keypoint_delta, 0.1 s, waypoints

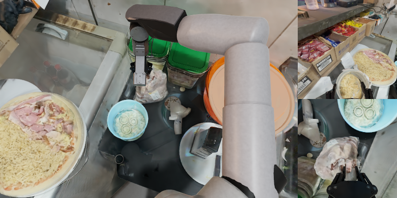R -34 747 421, -1 99 -10, -100 0 5, 25. L -543 434 -166, -26 59 77, 95 -1 32, 70. Camera 885, 0 92 38, 100 0 0

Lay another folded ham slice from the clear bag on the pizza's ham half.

R502516498496500500504500500
